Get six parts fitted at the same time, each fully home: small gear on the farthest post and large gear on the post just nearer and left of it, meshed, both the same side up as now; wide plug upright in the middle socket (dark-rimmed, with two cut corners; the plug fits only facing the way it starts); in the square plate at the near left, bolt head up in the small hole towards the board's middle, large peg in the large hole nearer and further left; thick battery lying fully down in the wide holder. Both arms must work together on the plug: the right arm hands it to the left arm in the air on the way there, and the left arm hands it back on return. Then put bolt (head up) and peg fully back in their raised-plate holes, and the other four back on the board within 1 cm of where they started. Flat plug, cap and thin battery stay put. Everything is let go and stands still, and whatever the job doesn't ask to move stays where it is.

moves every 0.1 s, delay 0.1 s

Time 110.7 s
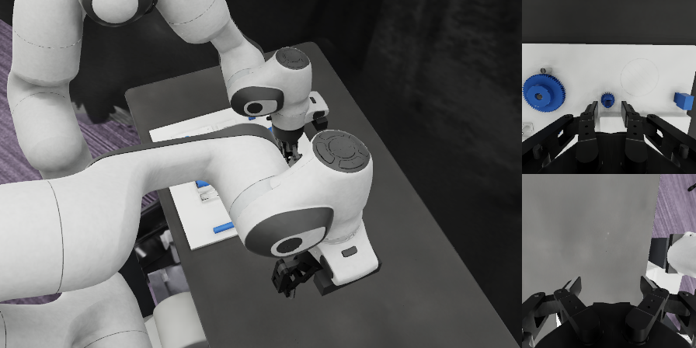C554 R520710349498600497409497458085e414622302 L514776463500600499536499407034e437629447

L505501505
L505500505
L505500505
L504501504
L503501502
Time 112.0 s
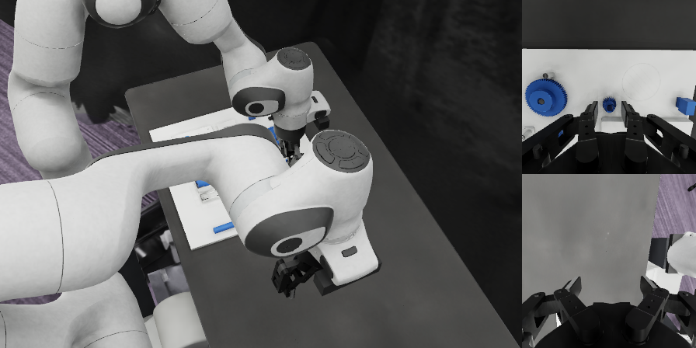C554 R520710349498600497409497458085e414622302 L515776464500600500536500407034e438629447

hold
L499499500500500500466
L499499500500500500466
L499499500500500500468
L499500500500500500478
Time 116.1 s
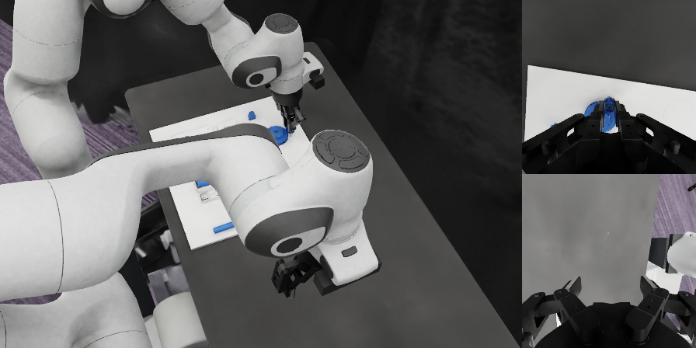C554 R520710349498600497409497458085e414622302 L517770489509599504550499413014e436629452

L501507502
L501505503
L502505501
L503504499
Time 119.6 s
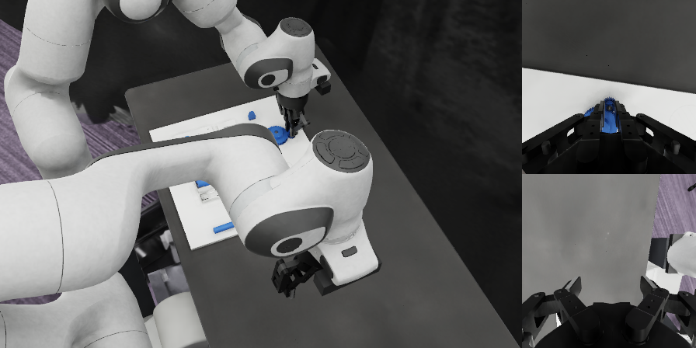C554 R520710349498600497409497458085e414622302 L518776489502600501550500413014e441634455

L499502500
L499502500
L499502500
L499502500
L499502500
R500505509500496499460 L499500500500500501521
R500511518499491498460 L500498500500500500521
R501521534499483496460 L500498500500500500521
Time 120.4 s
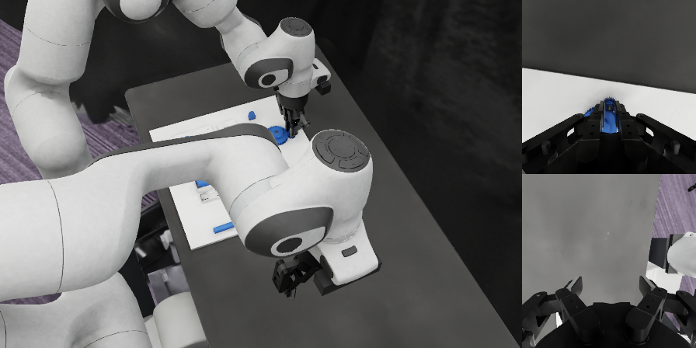C554 R520710349498600497410497457077e414622302 L519776489502600501550500413018e441634455

R501530546498478494460 L498498499500500500513
R501537557497473493469 L495497498500500501505
R501542562497470493478 L493494497
R502543564496468492487 L492489497
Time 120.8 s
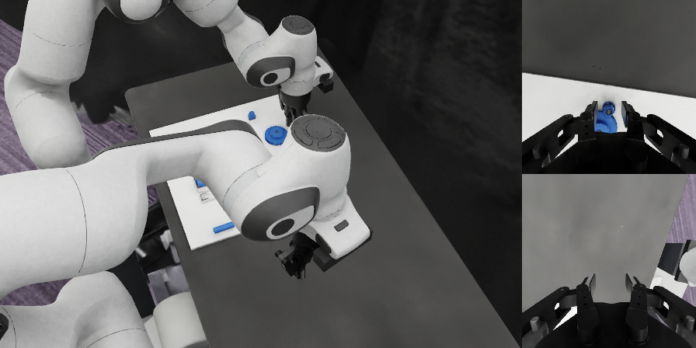C554 R520717362505600497421502439040e419620304 L520775490503600502549500413035e441634455

R504544565496467492500 L491483497
R504544565496466492500 L490470496
R505545566496466493500 L488459496
R505545567496467493500 L483454494494491505500
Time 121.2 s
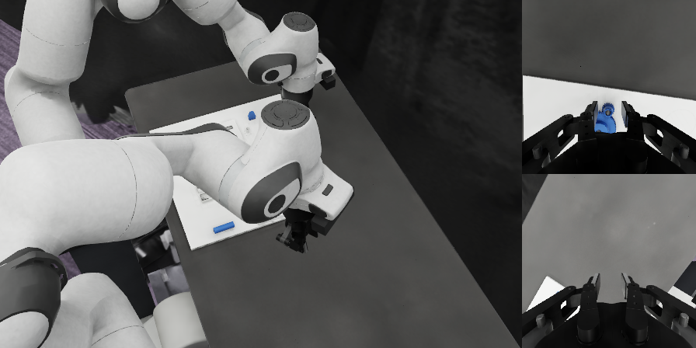C554 R520728381516599497446506416032e431616311 L522771491504600502549500413035e439632454

R506544569496467493500 L479455493488482508500
R506544572496467494500 L474462493482471511500
R506544574497467494500 L472469494479463513500
R506545575497467494500 L472475496477458514500
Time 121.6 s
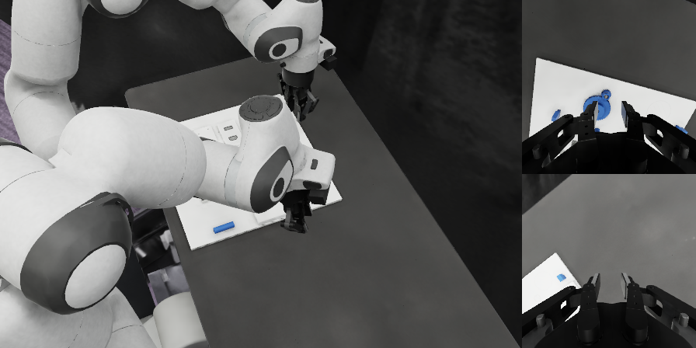C554 R520740399526596500478506403032e445615323 L519759490498600491564494423035e434629452

R507546575498469494500 L473477495476456515500
R507547573498471495500 L474478494475455515500
R507547572498472495500 L476478494475455515500
R506546564499476496500 L479481494477459515500
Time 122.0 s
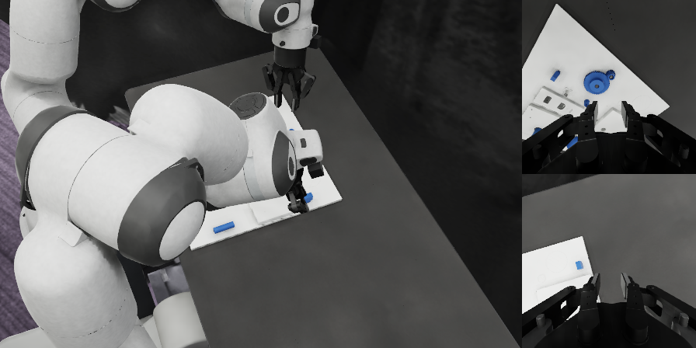C554 R521751418533594506513502401032e461619336 L514752490496594465591489460035e432628455

R506545557499480497500 L481483494478462514500
R507541542500487498500 L484486493482469512500
R508537530500492499500 L486489492485475511500
R508526520501496499500 L489492492489484508500
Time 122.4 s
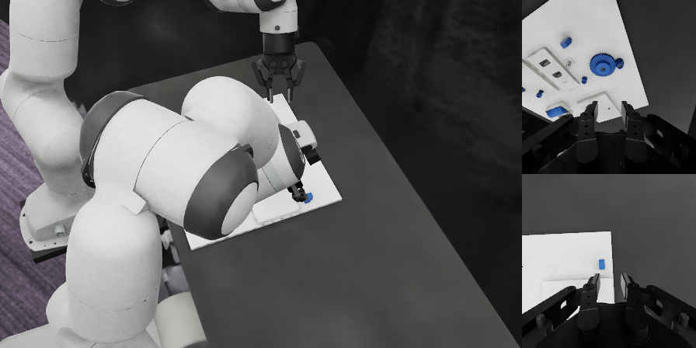C554 R520763432535593511533499406032e473626347 L510748490504585448600493496035e430628458

R507516514 L491494491493491506500
R506507510 L493496492495495505500
R505503508 L493496492496496505500
R505501507 L493497493496497505500
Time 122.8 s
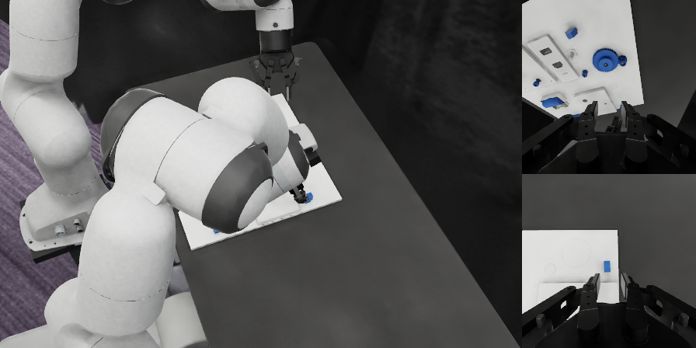C554 R521767434534593512536499407032e477629351 L509747490506583444600496504035e430629459

R504502507 L493497493496497504500
R503503505 L493498495497498503500
R502503504 L495498497
R501503502 L496499498
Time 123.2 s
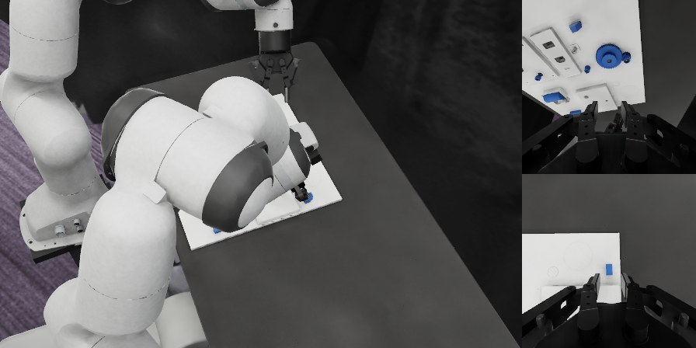C554 R522767435535593513536500407032e477630352 L508746488504581442600499506035e430629459

L498499499
hold
hold
hold
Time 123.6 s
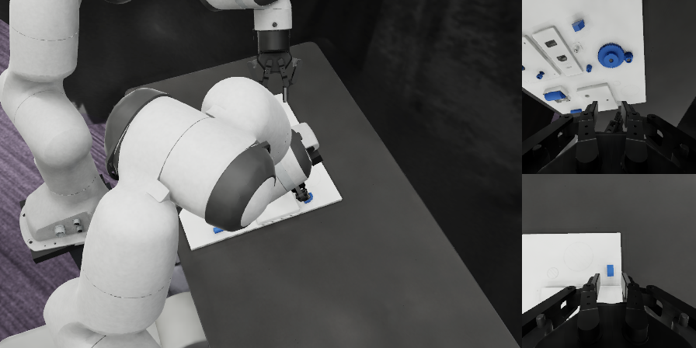C554 R522768436535593513536500407032e477630352 L508746488504581441600500507035e430629459

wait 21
R499504499
R500508499
R500511499500499500500
R500515500
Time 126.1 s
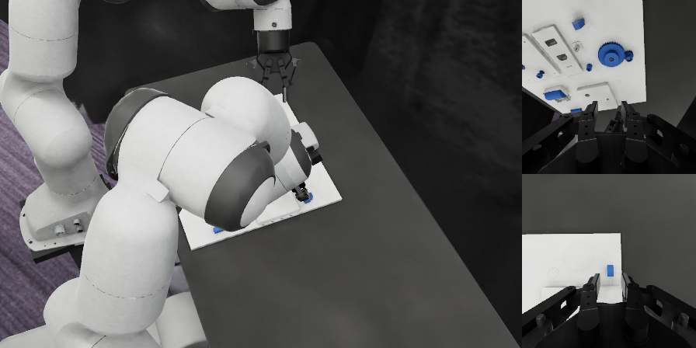C554 R522768436536593513536500407032e477630352 L507746488504581441600500507035e429628459

R501518501500499501500
R501519501
R501519503
R502518504
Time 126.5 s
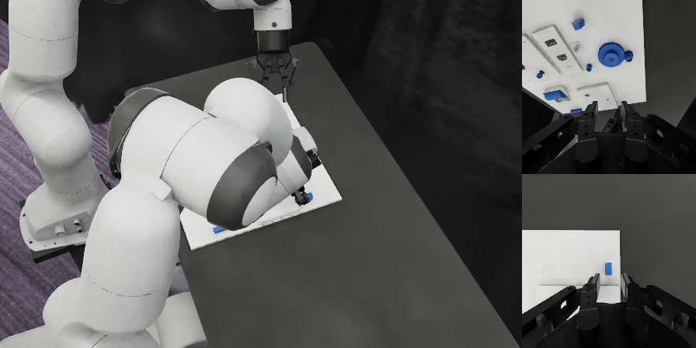C554 R522771435536592513537499407032e478631353 L507746488504581441600500507035e429628459

R503517506
R503516507
R504516508
R504516508
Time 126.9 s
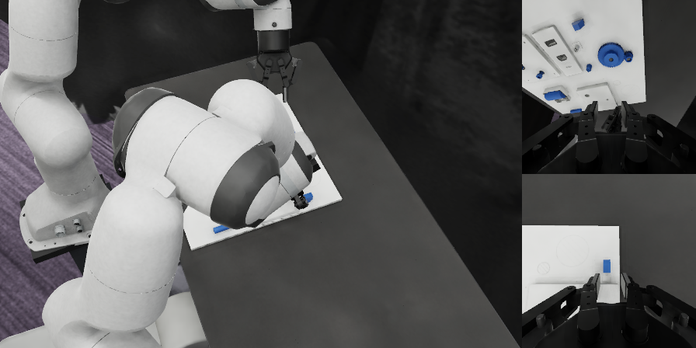C554 R521773434535593513537499407032e479632355 L507746488504581441600500507035e429628459

R504514508
R504511507
R505509507
R505508507
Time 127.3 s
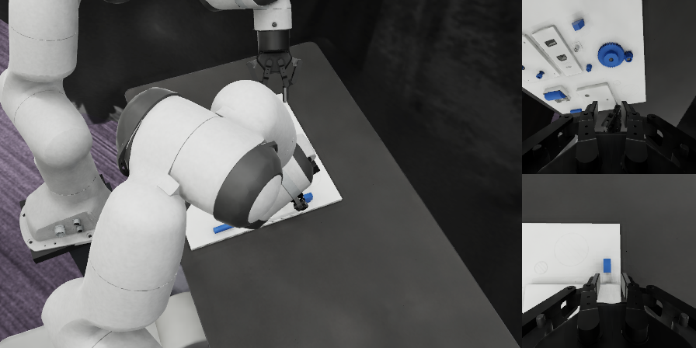C554 R521775434535593513537499407032e480633356 L507746488504581441600500507035e429628459

R505507507
R504508507
R503507506
R502506504
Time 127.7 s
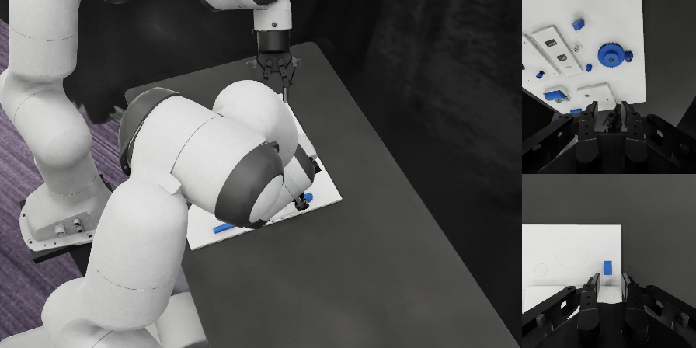C554 R522776435535593513537499407032e480634356 L507746488504581441600500507035e429628459

R501503503
hold
hold
R500498499
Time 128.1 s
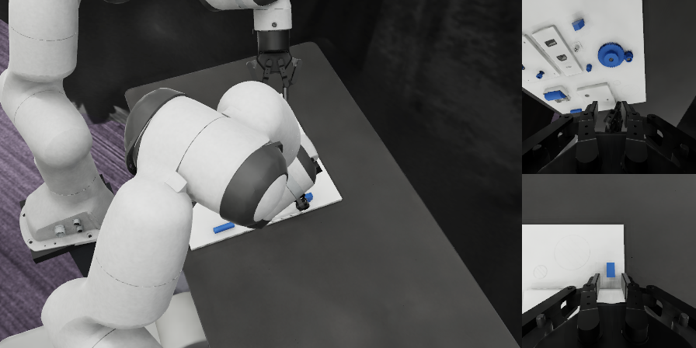C554 R523778436535593514537500407032e481636358 L507746488504581441600500507035e429628459

R500498499
R499498498
R499498498
R499498498
R499498498
R499498498
R499498498
R499498498
R499498498
R499498498
R499499498
R499499498
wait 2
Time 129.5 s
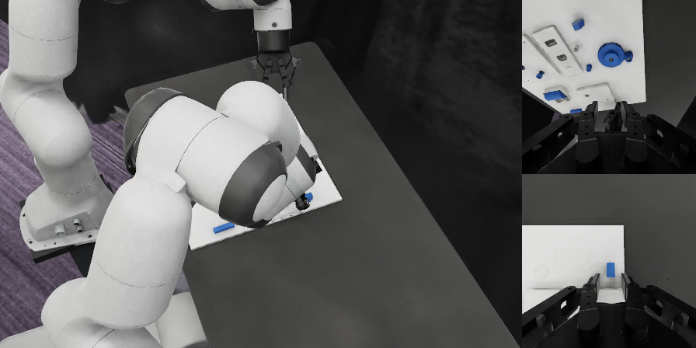C554 R523777436535593514537500407032e481635357 L507746488504581441600500507035e429628459

hold
hold
hold
R501500500500499500468 L500500500500500500509
R501500500500499500468 L500500500500500500509
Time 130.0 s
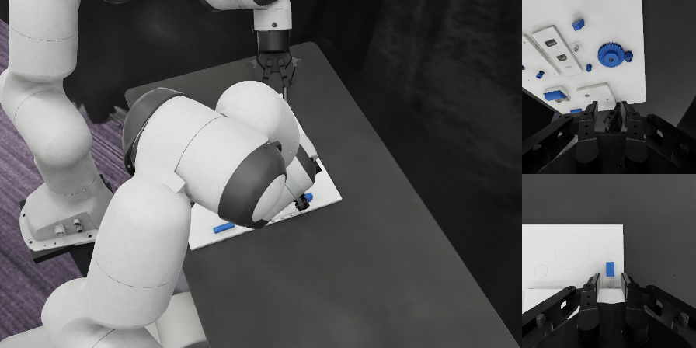C554 R522777436535593514537500407030e481635357 L507746488504581441600500507036e429628459

R501500500500499500471 L500500500500500500507
R501500501500499500481
R500500501500499500489
R500500501500499500489
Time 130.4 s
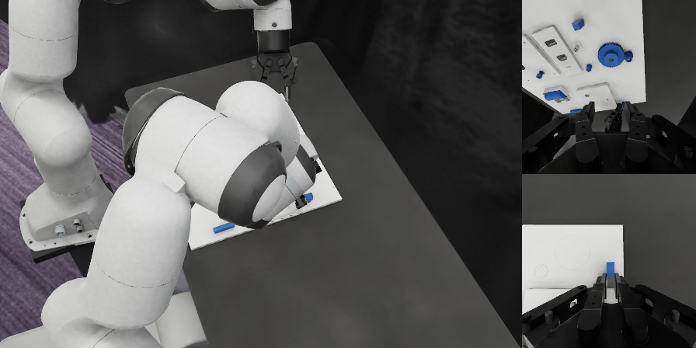C554 R522777436535593514537500407011e481635357 L507746488504581441600500507044e429628459

R500496500500500500489
R501492500
R500486500
R500482499
R499472498
R498463498
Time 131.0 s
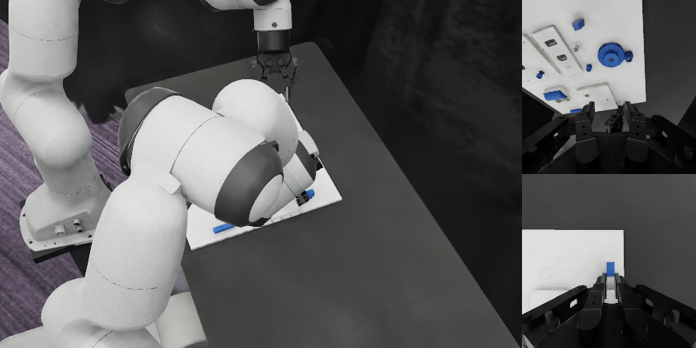C554 R523773437536592515538500407011e479633356 L507746488504581441600500507044e429628459

R494462502497489502490
R492464506495479502490
R489475511493466503490
R487485517492457504490
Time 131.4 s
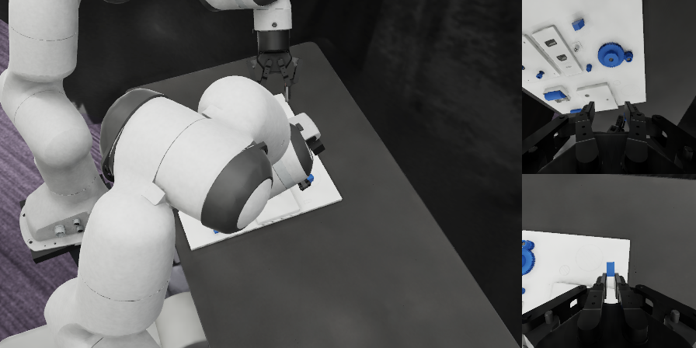C554 R522763440532593519550500413011e477629351 L507746488504581441600500507044e429628459

R487493520492454504490
R490497517494463504490
R489499521494461505490
R489500526494458506490 L503500491
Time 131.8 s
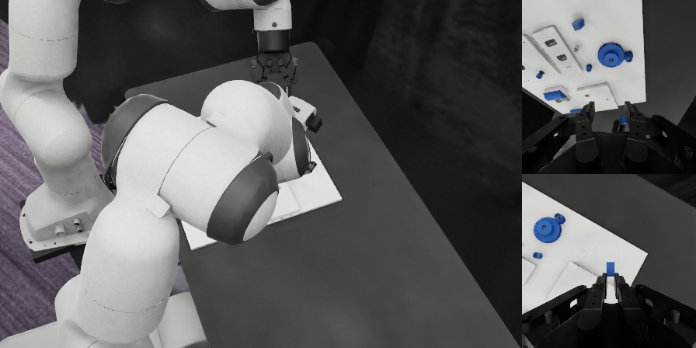C554 R519758444524594523578495438011e478628347 L507746488504581441600500507044e429628459

R488499531493453507490 L507500482
R490499532494456508490 L511501469
R491499532494460508490 L515501458
R493500527496470508490 L515501455
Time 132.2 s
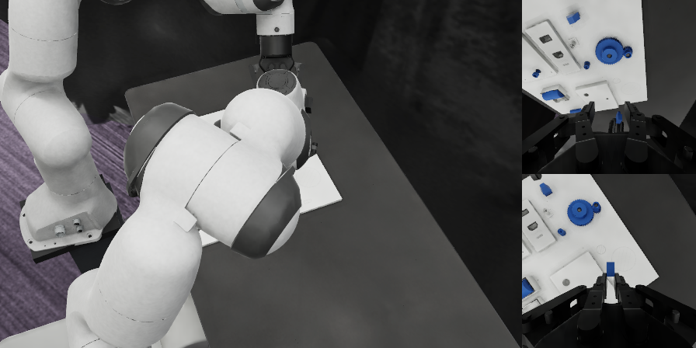C554 R516756450510597523598493483011e486631344 L509747484503581442600500504044e430628458

R493501522497478508490 L514500456500496501500
R495501516499487507490 L509500466499496501500
R496501511499493506490 L506500475499495500500
R496501507499496506490 L503499486499495500500
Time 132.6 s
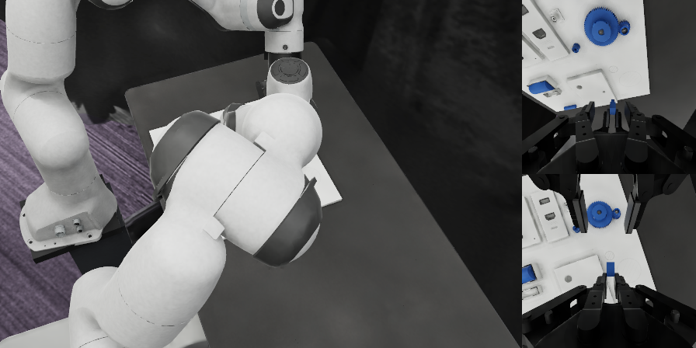C554 R515756455504598521600495505011e492635345 L513749471502582442600500503044e430627454

R496500505499498505490 L502497493499495500500
R497499505499499505490 L502496496499495500500
R497499505499499505490 L503495496498495500500
R498499505500499505490 L503495496498495500500
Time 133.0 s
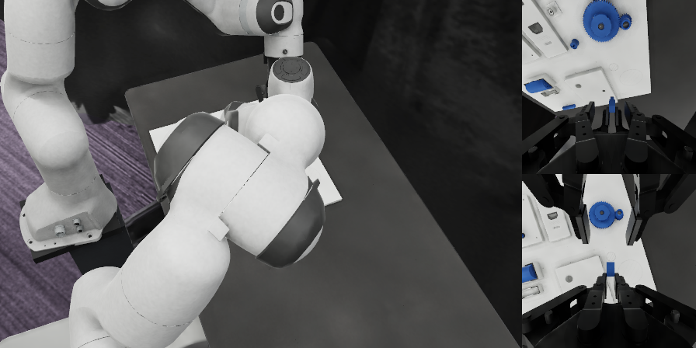C554 R514756455502598521600497507011e493636345 L512749470502582443600500503044e430626453

R499500504500500503490 L503495496498495501500
R499501502 L503496497499496501500
L502497498
L501498499
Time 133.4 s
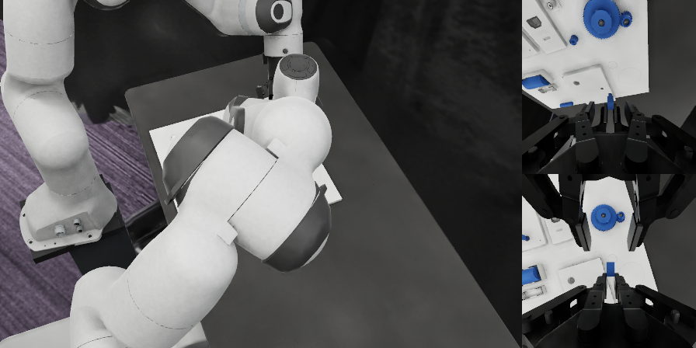C554 R514756457498598521600500507011e495638344 L513748469504581442600500506044e429626453

hold
hold
hold
R501499498
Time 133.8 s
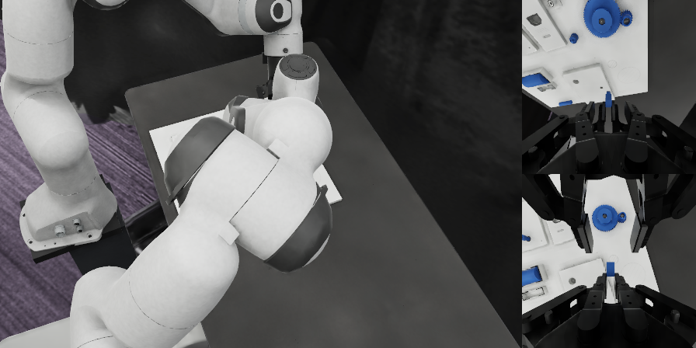C554 R514756457498598521600500508011e495638344 L513748469504581442600500508044e429626453

R501499498
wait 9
R499502499
R499502499
hold
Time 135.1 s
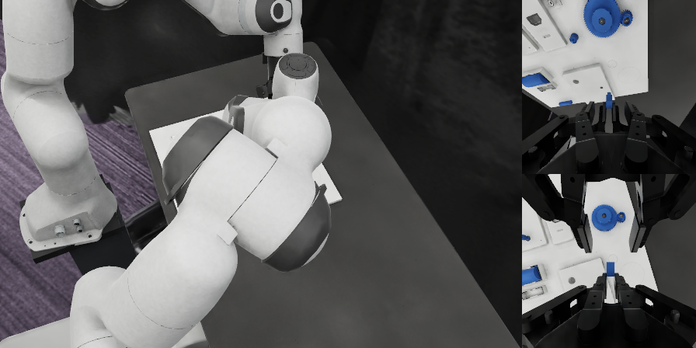C554 R514756457498598521600500508011e495638344 L513748469504581442600500508044e429626453

hold
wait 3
L500504497
L500508495
L500511492
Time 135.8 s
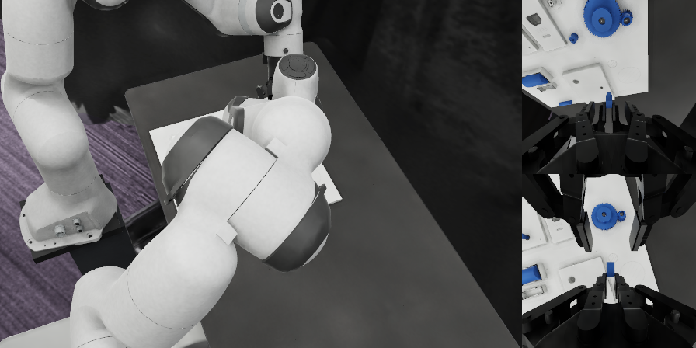C554 R514756456499598520600500507011e495637344 L513748468504581442600500507044e429626453

L501514491
L502516491
L502517491
L502515492
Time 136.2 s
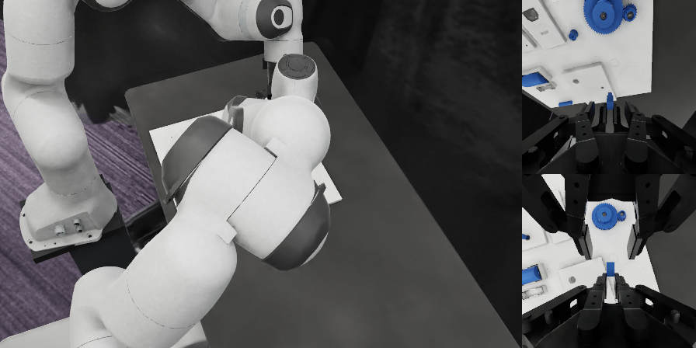C554 R514756456499598520600500507011e494637344 L513751466503581442600501507044e430626452

L502514493
L503511494
L503510495
L503508496
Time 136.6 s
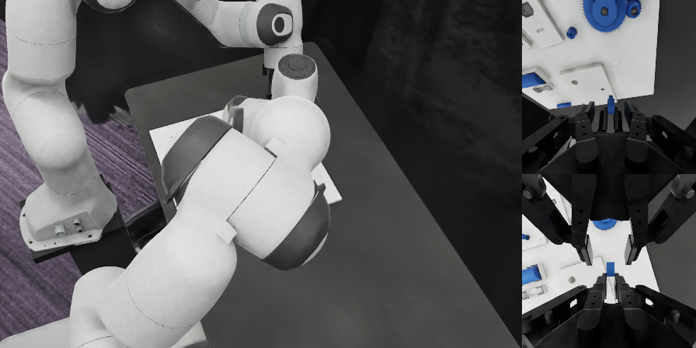C554 R514756456499598520600500507011e494637344 L513753464503581442600502508044e431627452

L503507497
L503506498
L503505499
L502504499
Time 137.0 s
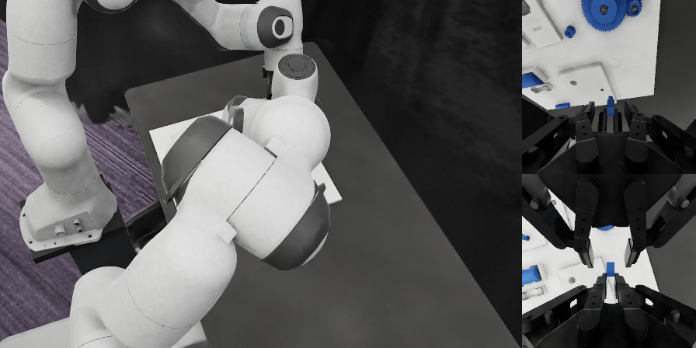C554 R514756457499598520600500507011e494637344 L513755463503581442600502508044e432627452

L501503500
hold
hold
hold
